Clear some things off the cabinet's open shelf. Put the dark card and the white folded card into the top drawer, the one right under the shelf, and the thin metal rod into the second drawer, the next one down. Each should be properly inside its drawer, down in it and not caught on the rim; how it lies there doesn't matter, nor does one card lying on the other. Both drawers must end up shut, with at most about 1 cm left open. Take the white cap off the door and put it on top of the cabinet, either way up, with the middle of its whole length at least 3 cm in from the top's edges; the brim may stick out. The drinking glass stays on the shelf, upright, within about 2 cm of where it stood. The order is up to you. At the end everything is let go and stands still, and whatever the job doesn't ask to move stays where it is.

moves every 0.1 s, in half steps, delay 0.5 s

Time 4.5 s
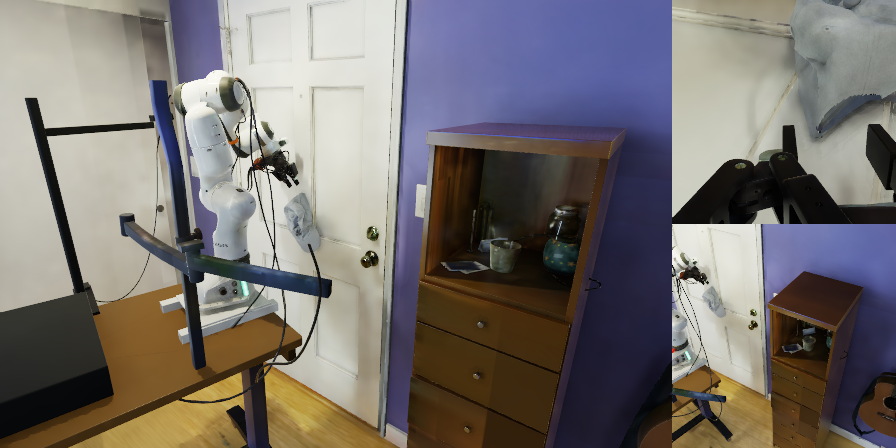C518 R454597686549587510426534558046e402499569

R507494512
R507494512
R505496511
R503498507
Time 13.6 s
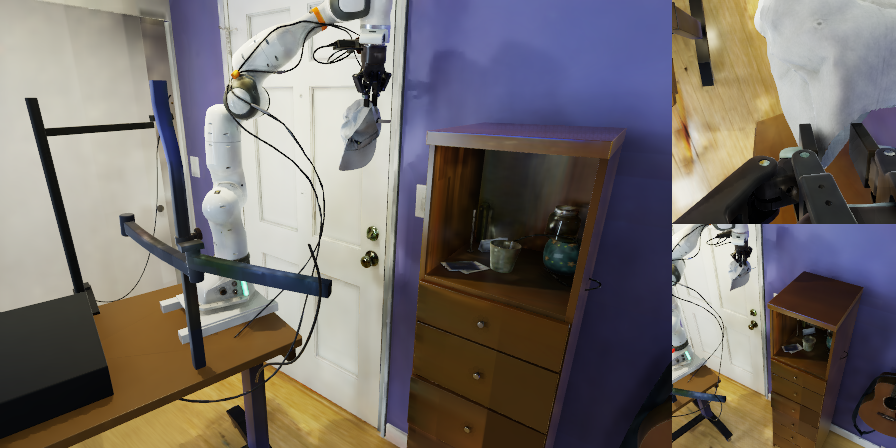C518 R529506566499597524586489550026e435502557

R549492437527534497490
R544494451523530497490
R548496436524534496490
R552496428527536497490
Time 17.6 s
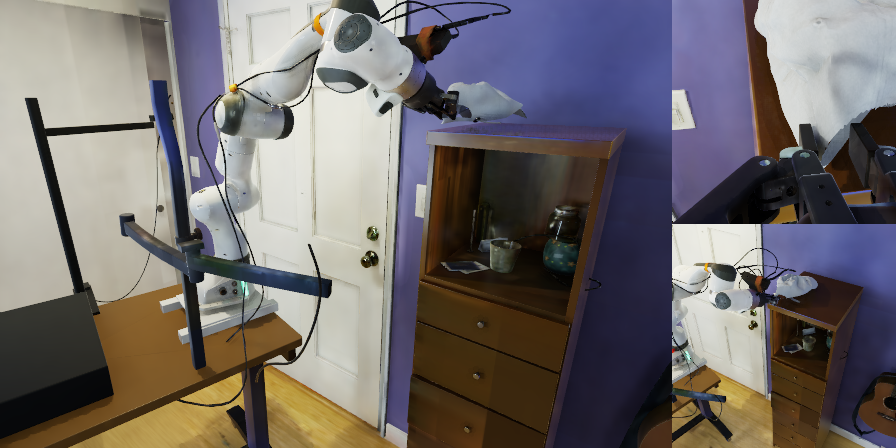C518 R567511484568540562568498427026e446513528

R505516496501508502500
R503514497
R499510498
R497506499
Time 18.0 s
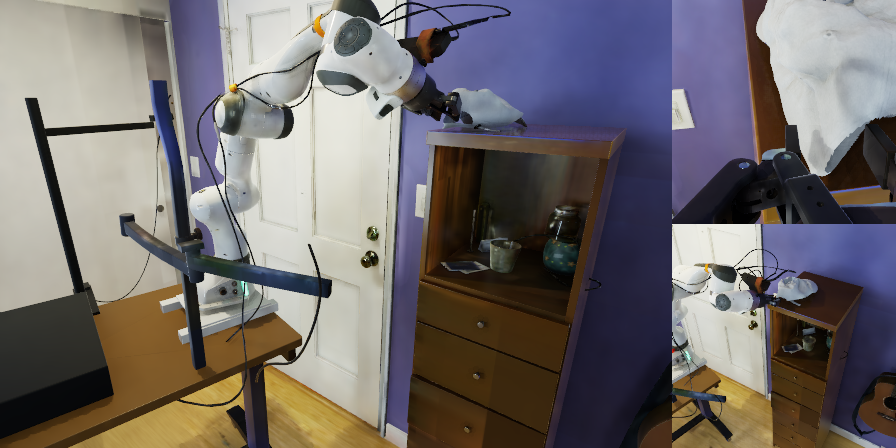C518 R567511484568540561568497426045e445513529

R497504499
R497504499
R499504498
hold
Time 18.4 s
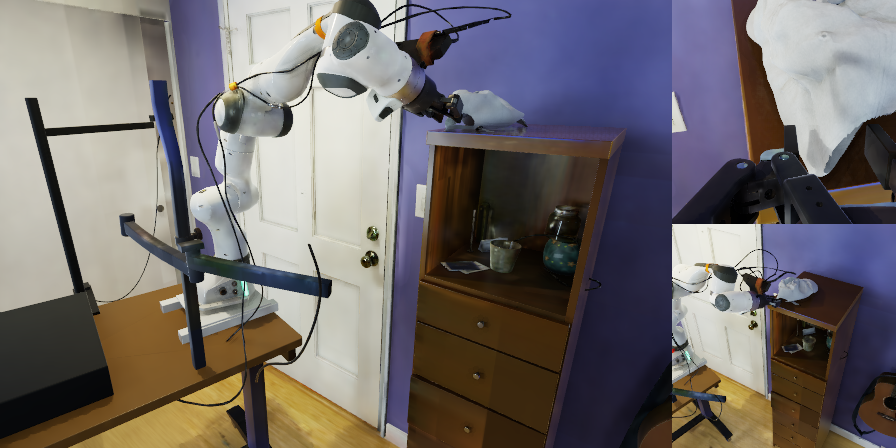C518 R568512483570539559565498424045e445512530

hold
hold
hold
hold
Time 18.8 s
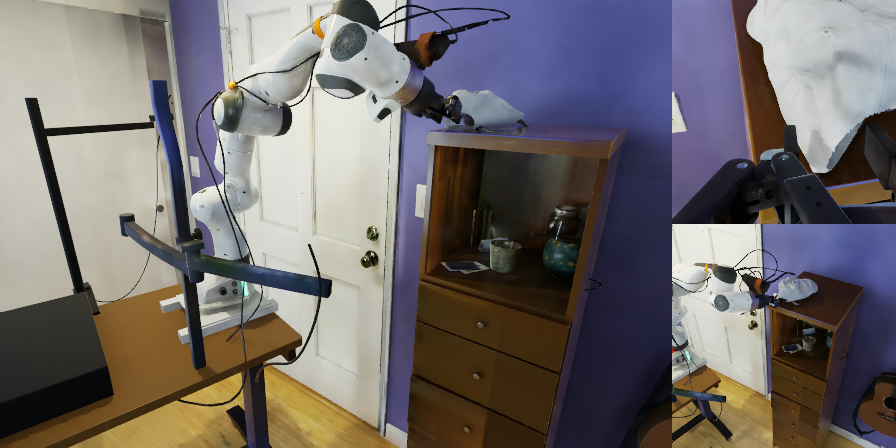C518 R568512483570540559565498424045e444512531

R481506480
R459512461499498498500
R456512458
R449532457498496496500
R450552460496492495500
R451568462493490494500
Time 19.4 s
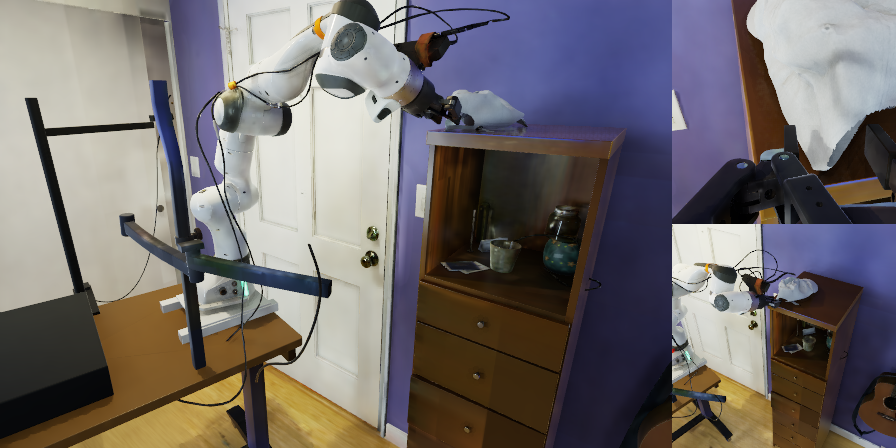C518 R568513483570540559565498424045e444511531

R461580469492490492500
R472588475492490491500
R481592480491492489500
R487572486494494492500
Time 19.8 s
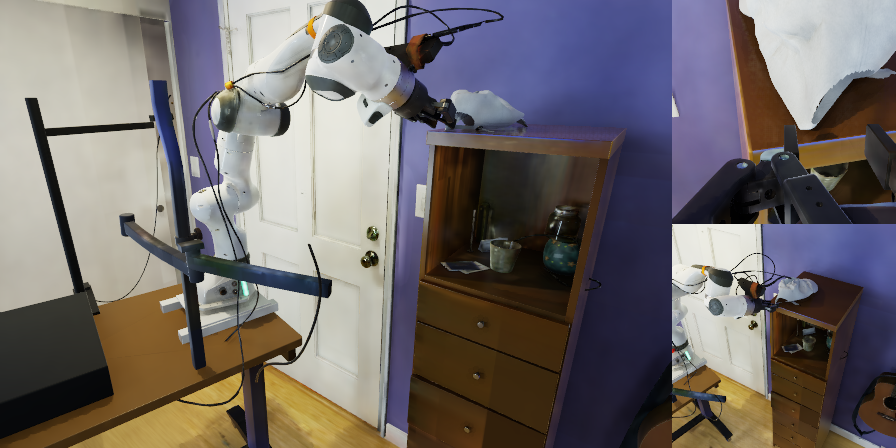C518 R562516475572541557564494423045e443511529

R496572486492496491500
R504574485491498489500
R511584484488498488500
R513570490492498491500
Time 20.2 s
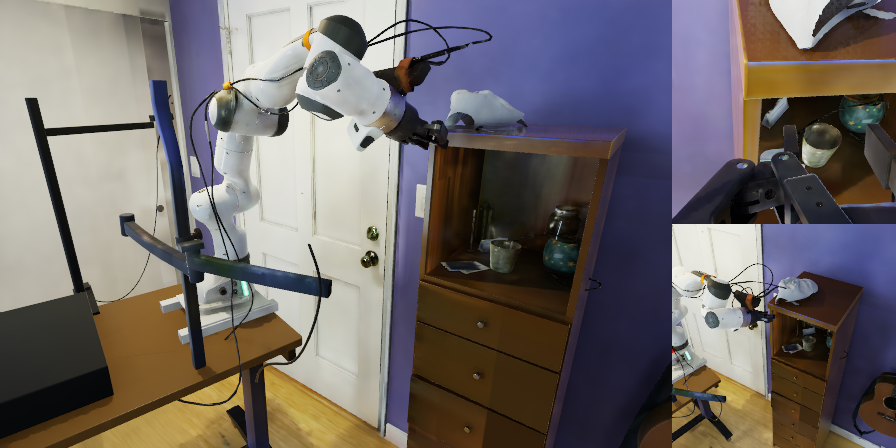C518 R558529470571541557567488426045e442511529

R518574490492498491500
R519576489491498489500
R522584486489498485500
R519566489494498487500
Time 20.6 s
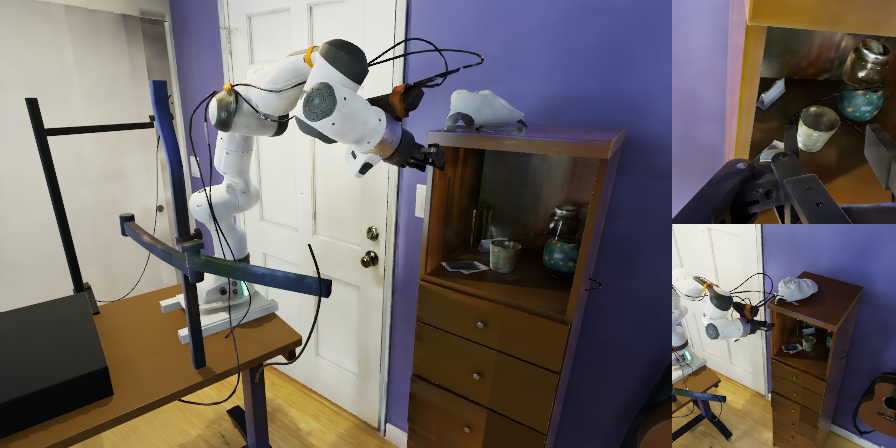C518 R557541468572541556567480428045e442512529

R521568489494500485500
R524570485494500485500
R526578484493500483500
R523562488496500485500
